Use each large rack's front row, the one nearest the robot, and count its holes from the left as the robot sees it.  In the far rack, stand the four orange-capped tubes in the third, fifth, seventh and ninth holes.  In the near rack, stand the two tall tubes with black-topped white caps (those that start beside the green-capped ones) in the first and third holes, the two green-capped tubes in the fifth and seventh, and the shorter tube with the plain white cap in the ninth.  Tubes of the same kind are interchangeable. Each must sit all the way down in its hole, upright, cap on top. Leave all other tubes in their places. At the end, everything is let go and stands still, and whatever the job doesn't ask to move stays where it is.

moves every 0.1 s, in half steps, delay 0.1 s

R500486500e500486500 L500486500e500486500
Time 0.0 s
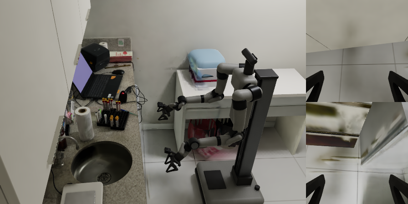C534 R510856732425566507491480598090e627802731 L522858590429568481494521597089e636802612

R500472502e500472500 L502474500e502472500
R500460500e500460500 L502464500e502462500
R500458500e500458500 L502458500e500458500
R500456502e500456500 L502458500e502456500
R500456500e500456500 L500456500e500456500
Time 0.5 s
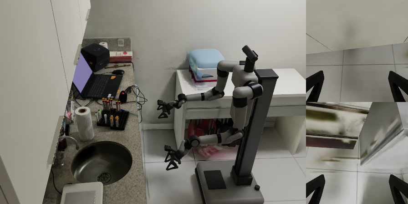C534 R510851732425566507491480598090e627797731 L522853590429568481494521597089e636797612

R500456500e500456500 L500456500e500456500
R500456500e500456500 L502458500e502458500
R500456500e500456500 L502458500e502458500
R500456500e500456500 L502458500e500456500
R500456500e500456500 L500456500e500456500
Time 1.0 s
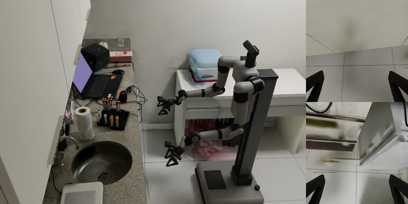C534 R510842732425566507491480598090e627788731 L522843590429568481494521597089e636788612

R500456500e500456500 L500456500e500456500
R500456500e500456500 L502458500e500458500
R500456502e500456500 L502458500e502458500
R500456500e500456500 L502458500e500456500
R500462500e500462500 L500462500e500462500
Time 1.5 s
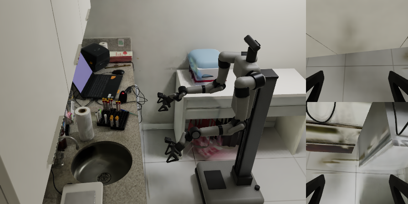C534 R510833732425566507491480598090e627779731 L522834590429568481494521597089e636779612

R500476502e500476500 L500476500e500476500
R500490500e500488500 L502490500e500488502
Re500490500 L502498498e500492502
Re500492498 L502496498e500492502
Re500492498 L502496498e500492502
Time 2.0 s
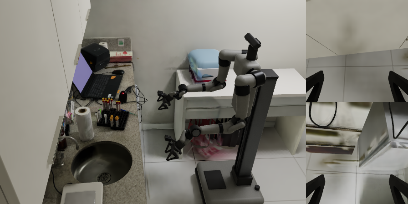C534 R510830731425566506491481598090e627776731 L522831591429568481494521598089e636776612

L502496498
L500496496
L500498496
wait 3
R514508499500500498500 L504488506498506498500
R528518498498500496500 L505478512496510494500
R553536494498502494500 L504462522495518492495
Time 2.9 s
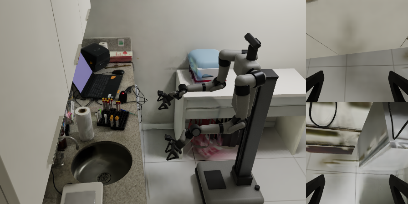C534 R510829731425566506491480598090e629777731 L522829590430568481495523597089e637776610

R571554493497502490500 L508456531495526488495
R585566490495502488500 L510442533493530485493
R591566491497502486500e565520483 L508432531489532485495
R593566491497502486500e568518479 L505426535489534487493
R593570485493500487500 L505428535489532485495
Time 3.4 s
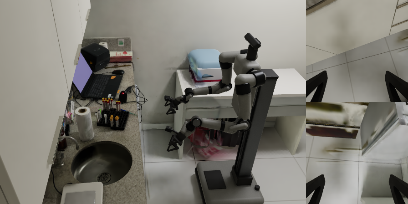C534 R526840730430571507491482598090e639780730 L526820598435576490518527595080e639771601

R591566491495502488500 L508430533489532485493
R591564493495502488500 L505426535491534485495
R589562493495502488500 L508424531489534485493
R591562493497502490500 L508424531489532485495
R591562493497502490500e554502478 L506424533489532485493
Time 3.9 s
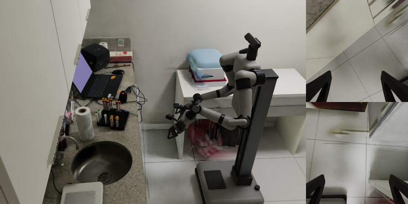C534 R550858726439579504490487599090e655783727 L529802608447585502551530581067e632755585

R591562493497502488500e552500476 L506424531489532485495
R591562491493502487500 L506422531489532487493
R589564487493502489500 L506420531491532487495
R595568491495502488500 L506422533491532485492
R599570491495502486500 L504420530489532487495
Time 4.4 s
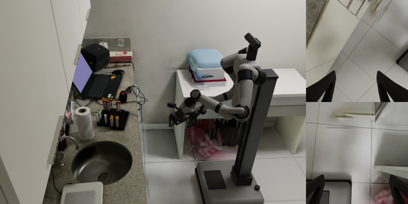C534 R569871724445584503490490599090e665783724 L533788617461592507574526562056e624735578

R595566491495502486500 L500420528487532489493
R593566491495502488500 L500420526487532487500
R593566491495502488500 L500420528489532487493
R595566491495502486500 L502418532491532489495
R593564491495502488500 L503422536491534487492
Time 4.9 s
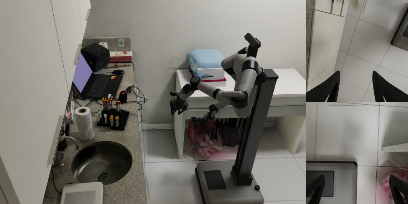C534 R594889721456590501490494599090e672782722 L537770625479598507592517534043e618710579

R591562489495504488500 L505426538489534485495
R595562489495504488500 L503424538489534487493
R593562487495502488500 L505424540489534487500
R583556490495502490500 L505434535491530487494
R569548489495502490500 L506444531491526489500
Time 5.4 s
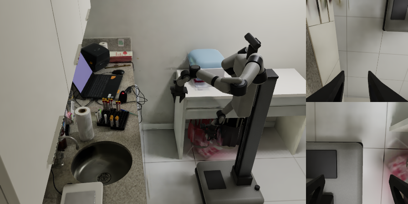C534 R617905719466594499492498600090e672782719 L539753634495600503600505506031e615695585

R535528495496502496500 L504462522492518493500e496452528
R514516495 L501474516494514496500e498454526
R504508496 L497480510498508500500
R504504496 L493486508
L498494506
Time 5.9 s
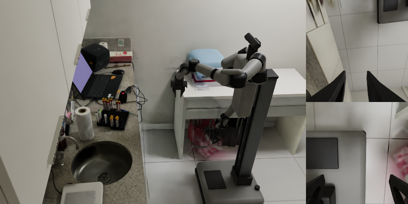C534 R626911718469595498492499600090e669783717 L541747637500600499600500495029e614687589

L498496504
L498496506
L498496506
L498496504
L498496502
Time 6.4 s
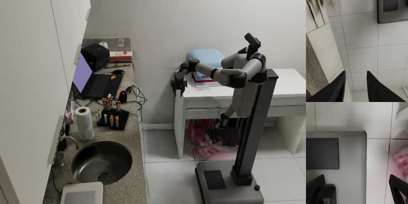C534 R625911718469595498492500600090e669783717 L541747638500600499600500494029e614687589

L498496500
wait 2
B505500500
B510499500
B515499500
B518499500
B520498500
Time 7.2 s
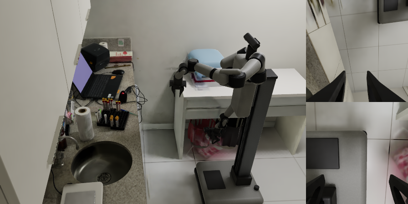C534 R624911718469595497492500600090e667783717 L539746638500600499600500494029e612687589

B520498500
B520497500
B520497500
B519497500
B519497500
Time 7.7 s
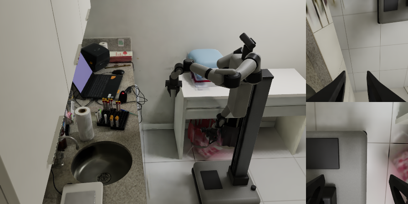C534 R617911717469595497492500600090e661783717 L532746637500600499600500494029e606687589

B519497500
B519497500
B520497500
B520497500
B520497500
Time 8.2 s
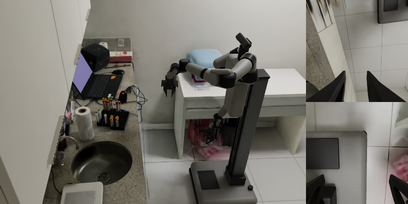C534 R611911717469595497492500600090e655783717 L526746638500600499600500494029e599687589

B520497500
B519497500
B519498500
B519498500
B520498500
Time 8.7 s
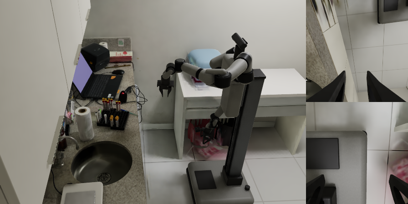C534 R605911717469595497492500600090e648783717 L520746638500600499600500494029e593687589

B520497500
B520497500
B520497500
B519497500
B519497500
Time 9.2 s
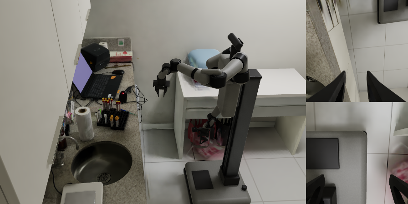C534 R598911717469595497492500600090e642783717 L513746638500600499600500494029e587687589

B519497499
B519497500
B520497500
B520497500
B520497500
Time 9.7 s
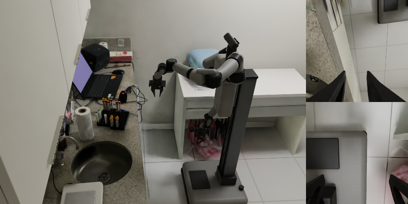C534 R592911718469595497492500600090e636783717 L507746638500600499600500494029e580687589

B520497500
B519497500
B519497500
B519497500
B520497500
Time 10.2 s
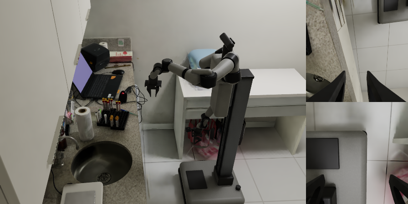C534 R586911718469595497492500600090e629783717 L501746638500600499600500494029e574687589

B520497500
B520497500
B520497500
B519497500
B519498500
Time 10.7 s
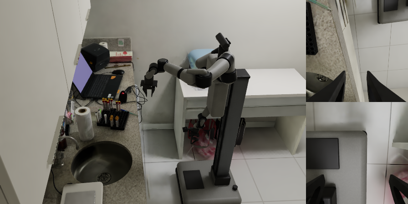C534 R579911718469595497492500600090e623783717 L494746638500600499600500494029e568687590

B519498500
B519498500
B520497500
B520497500
B520497500
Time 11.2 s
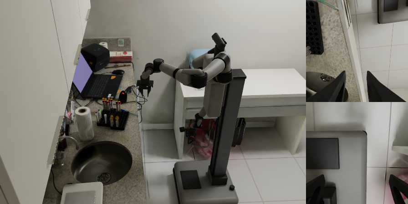C534 R573911718469595497492500600090e617783717 L488746638500600499600500494029e561687589

B520497500
B520497500
B519497500
B519497500
B519497500
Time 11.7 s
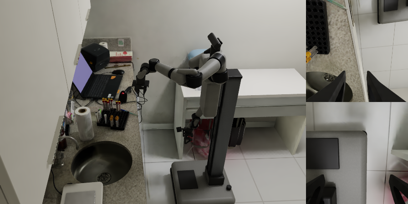C534 R567911718469595497492500600090e610783717 L482746638500600499600500494029e555687590

B519497500
B520497500
B520497500
B520497500
B520497500
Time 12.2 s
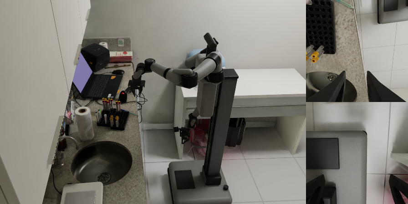C534 R560911718469595497492500600090e604783717 L475746638500600499600500494029e549687590

B520497500
B519497500
B519497500
B519497500
B519497500
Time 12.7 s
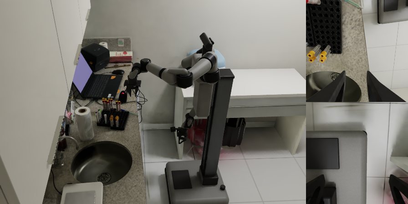C534 R554911718469595497492500600090e597783717 L469746638500600499600500494029e542687590

B520497500
B520498500
B520498500
B520498500
B519497500
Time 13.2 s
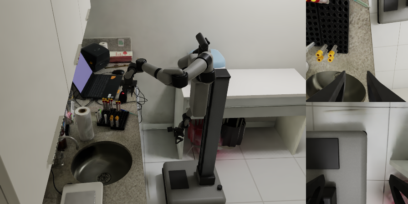C534 R548911718469595497492500600090e591783717 L463746638500600499600500494029e536687590

B519497500
B519497500
B519497500
B520497500
B520497500
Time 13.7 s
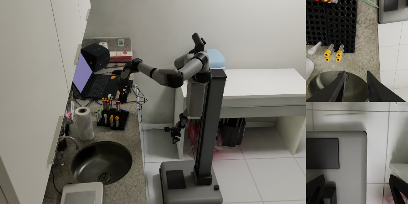C534 R541911718469595497492500600090e585783717 L456746638500600499600500494029e530687590

B520497500
B520497500
B519497500
B519497500
B519497500
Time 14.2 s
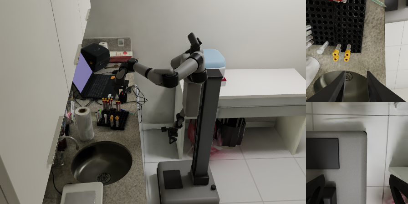C534 R536911718469595497492500600090e579783717 L451746638500600499600500494029e524687590

B520497500
B520497500
B520497500
B520497500
B519497500
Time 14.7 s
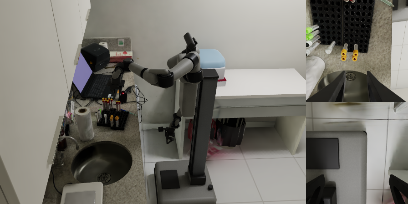C534 R529911718469595497492500600090e572783717 L444746638500600499600500494029e517687590

B519497500
B519497500
B520498500
B520498500
B520498500
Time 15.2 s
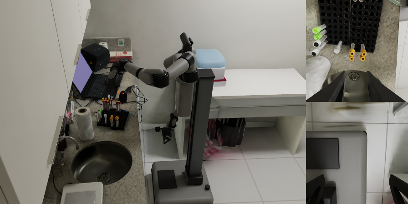C534 R522911718469595497492500600090e566783717 L437746638500600499600500494029e511687590

B520497500
B519497500
B519497500
B519497500
B515497500
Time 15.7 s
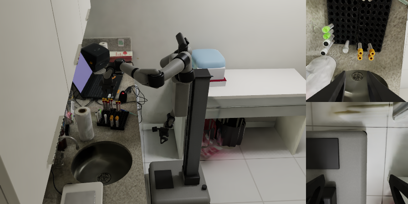C534 R517911718469595497492500600090e560783717 L432746638500600499600500494029e505687590

B510498500
B505498500
hold
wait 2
L513508491500502498500
L525516484500504498500
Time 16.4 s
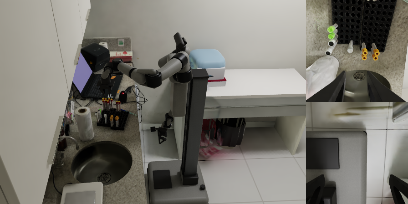C534 R513911718469595497492500600090e557783717 L428746638500600499600500493029e502687589

L544532473500504500500
L555550462498504498500e544492469
L557574462e540502471
L549578466500502498500
L532570480502506500500
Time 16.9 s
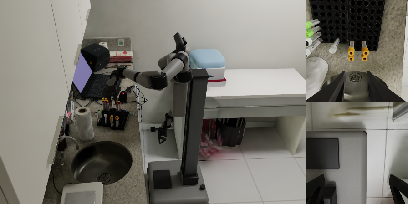C534 R513911718469595497492500600090e557783717 L437756633501600498599499490029e509686585

L527576482
L517562489
L510546495
L506530496
L504522498
